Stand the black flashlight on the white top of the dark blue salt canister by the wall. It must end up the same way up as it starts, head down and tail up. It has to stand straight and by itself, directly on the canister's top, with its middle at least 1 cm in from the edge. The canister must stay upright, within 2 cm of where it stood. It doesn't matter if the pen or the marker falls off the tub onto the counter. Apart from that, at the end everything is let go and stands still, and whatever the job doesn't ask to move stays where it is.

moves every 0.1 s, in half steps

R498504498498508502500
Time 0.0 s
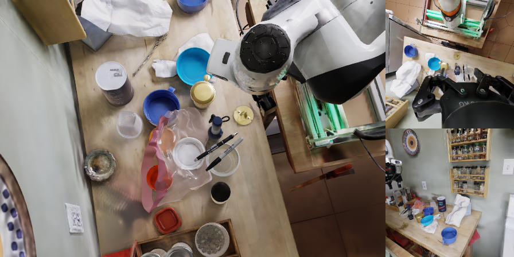C576 R535720329508598520544515411088e629640381

R496510496498516502500
R492520495496526504500
R485528491495534506500
R481538490493540507500
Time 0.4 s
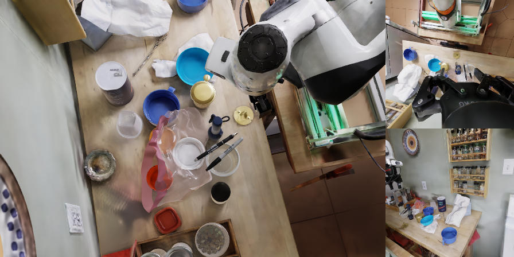C576 R534722329508598518533514407088e628640380

R477544488493544507500
R475550486493548509500
R475552486495550508500
R475554484495552508500
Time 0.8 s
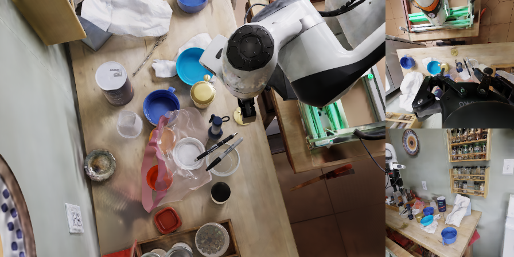C576 R530729327508599513511512401088e627640378

R475554484493554509500
R475552484493554511500
R473552486493554511500
R475552486493554511500
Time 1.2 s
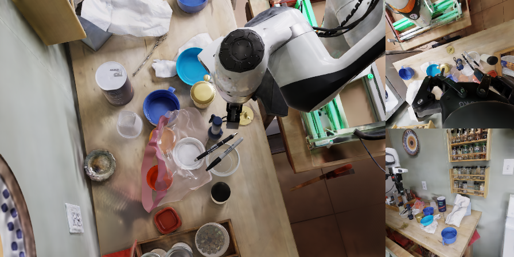C576 R527736325506599509488509401088e625639375

R475552486493554509500
R475552486493552509500
R473552488493550509500
R481538492495536506500
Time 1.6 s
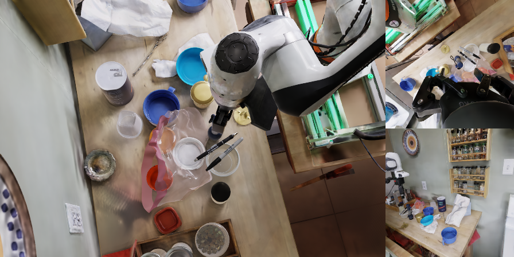C576 R523744323503600504461505408088e622638372

R483534491496530504500
R483530491496528504500
R483528491496526504500
R487522493496520502500
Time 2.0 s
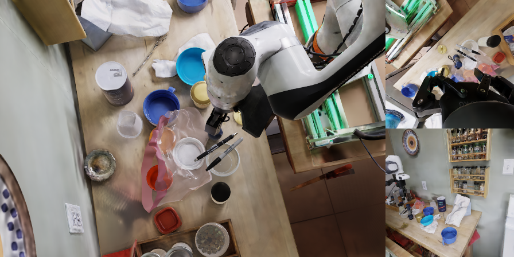C576 R521748322501600502451503413088e620638370

R490520495498518502500
R490518495498516502500
R490518495498516502500
R492518495496516502500
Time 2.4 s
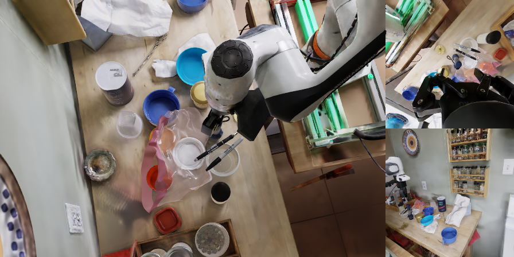C576 R520751321501600502445502416088e618637369

R490518495498512502500
R490518495498508502500
R492514497498506502500
R494510499
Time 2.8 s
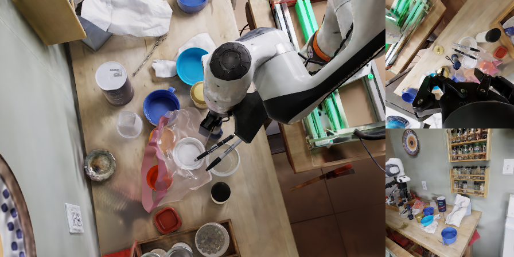C576 R519753320500600501443501418088e616637369

R496506500
hold
hold
hold
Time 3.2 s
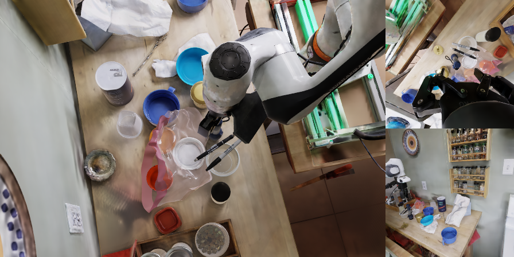C576 R519753320500600500442500418088e616637368

hold
hold
hold
hold
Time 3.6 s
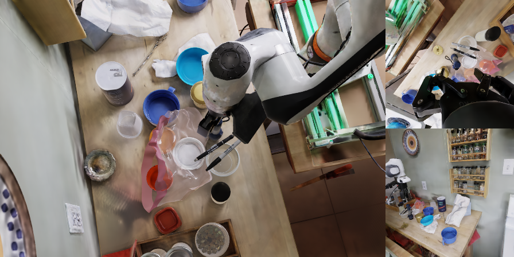C576 R519753320500600500441500419088e616637368

hold
R502516500500500500470
R502532500500500500470
R504552500500500500472
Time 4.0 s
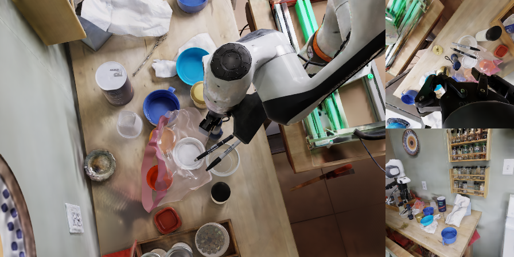C576 R519755320499600500441500419071e615637367

R502562498500500498482
R502560498500500498490
R500554496
R500542496
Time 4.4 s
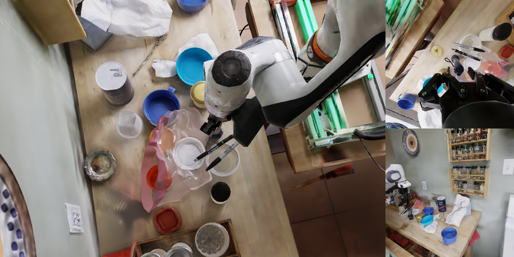C576 R519763321499600500441499419057e611636366

R500534496
R498528496
R498524498
R498524498
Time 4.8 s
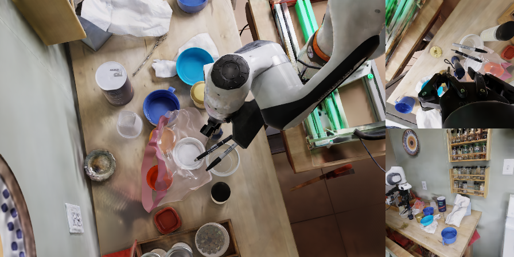C576 R519767320499600499441499419057e607636366

R498524498
R500522500
R500516500502498498460
R498512500504498498460
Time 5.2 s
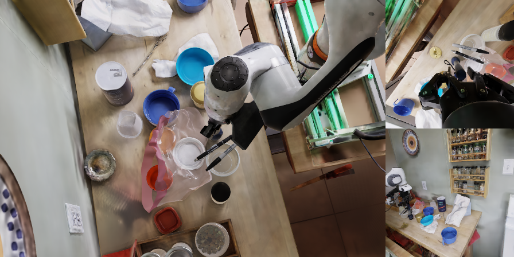C576 R520770320500600499441499420049e605636365

R496506500504498500460
R496504500502498500460
R496502500502498500464
R496504500502498500473
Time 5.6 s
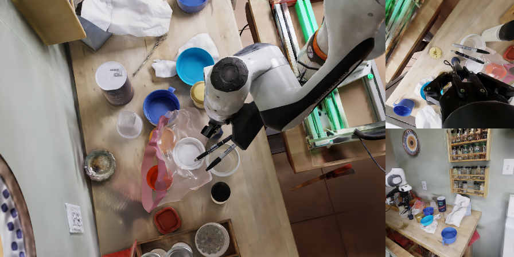C576 R520770320500600499441499420027e605636365

R496504500502498500473
R496504500502498500473
hold
hold
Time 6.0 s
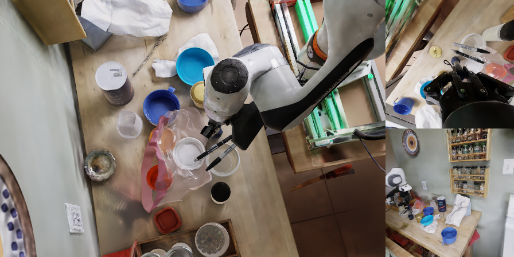C576 R519770320499600500441500419027e604636365

hold
hold
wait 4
R502478500
R502452500
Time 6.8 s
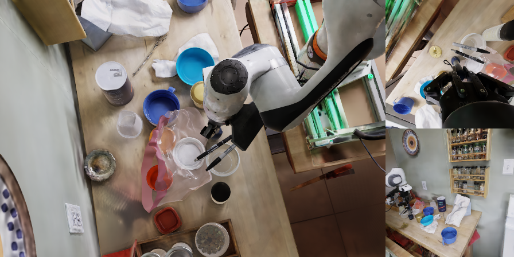C576 R519770320499600501441500419027e605636365

R502408500
R502366500
R502334500500490500490
R504318500498480502490
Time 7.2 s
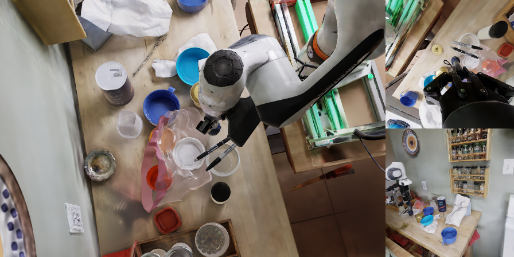C576 R517756321500600502441502419027e611636367

R491322507498470502490
R477332516498464500490
R460368525498462498490
R446400529498462496490
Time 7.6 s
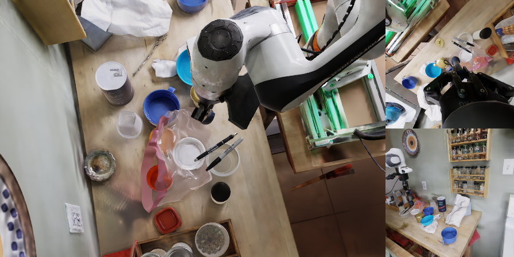C576 R512736323498600502452500413027e618637369

R440426531498462496490
R432450532499462494490
R426464530499462494490
R422472531499462494490
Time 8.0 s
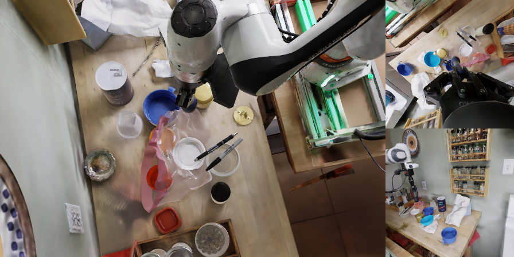C576 R499729330497600501468501405027e611636370

R418476531497460494490
R416478531497460494490
R416478531497460494490
R414478529498460496490
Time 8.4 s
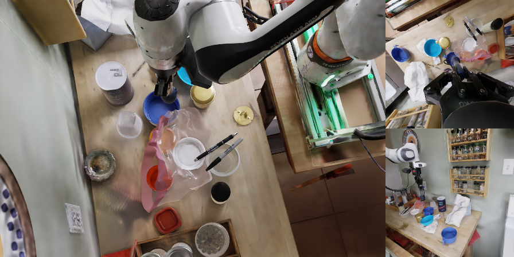C576 R488729336498600501483501402027e600635370

R414478527500460496490
R414478527500460496490
R414478527498462496490
R414478527498464496490
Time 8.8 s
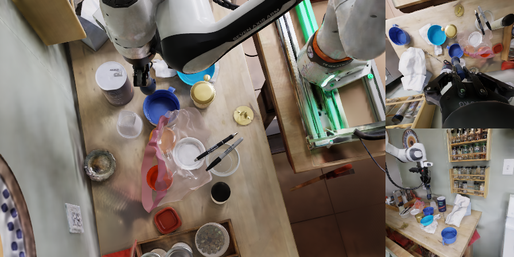C576 R472730342498600501501501400027e587636370

R414476529498464496490
R416474529500466496490
R424474525500470496490
R433474518498474496490
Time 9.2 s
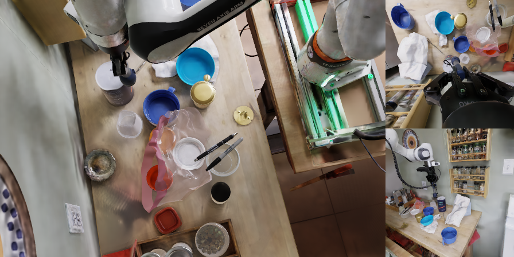C576 R460730349498600501514501401027e576638371

R445474513498478496490
R460472505498480496490
R470470503498484496490
R478470500500484498490
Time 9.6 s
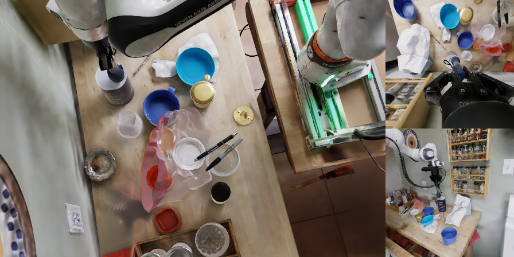C576 R452731351499600501520501402027e569641371

R482468500500486498490
R486470499500488498490
R488470499498488498490
R488470499498488498490
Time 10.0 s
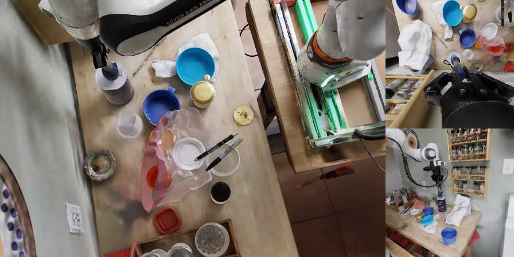C576 R449731353499600501523501403027e566642371

R490470499498488498490
R494470497498490496490
R499470494498490496490
R503470492498492498490
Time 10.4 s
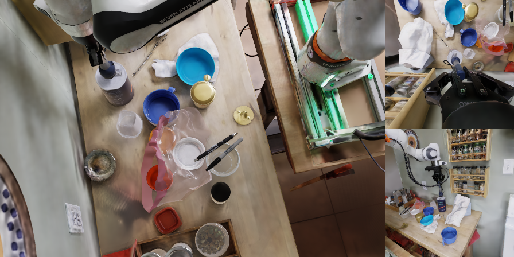C576 R447731354499600501524501403027e564643372

R505470492498492498490
R507470491498492498490
R507470491498492498490
R507474491498494498490
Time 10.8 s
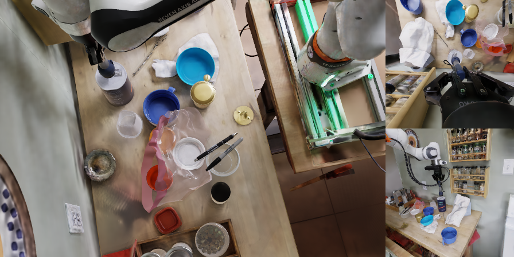C576 R447730354500600501526501403027e564643372

R507480489
R509490489
R509496489
R507498493
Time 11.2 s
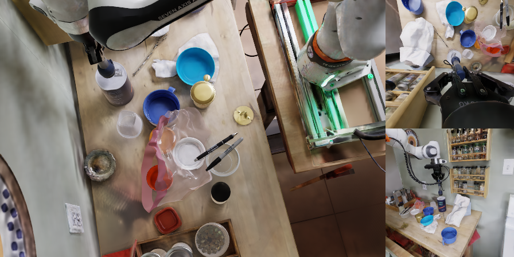C576 R447727353500600500528500404027e564643371

R506500497
R504502500
R504502502
R504502502
R504502502
R504502504
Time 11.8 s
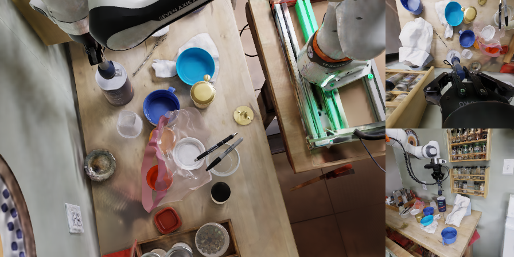C576 R447727352500600500528500404027e565643371

R502502502
hold
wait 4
R500514500
R500526500
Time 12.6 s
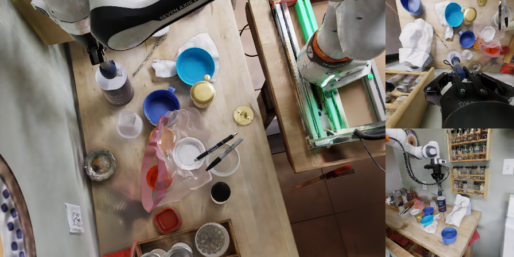C576 R448728353501600500528500404027e565643371

R498530500
R496530500
R494528501
R492526499
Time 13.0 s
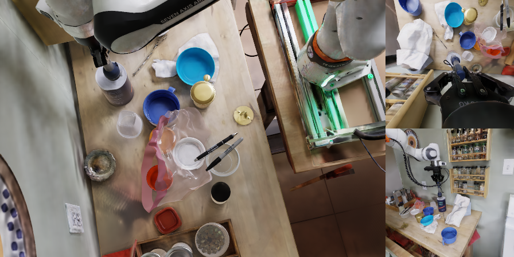C576 R449732353502600500528500404027e565643371

R492524499
R490520499
R490520499
R490520499
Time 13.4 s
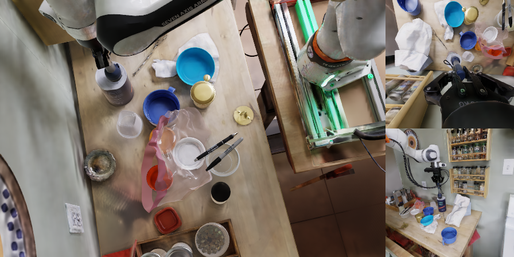C576 R450734353501600500528500404027e565643372

R488516497
R488512497
R488508497
R486506497
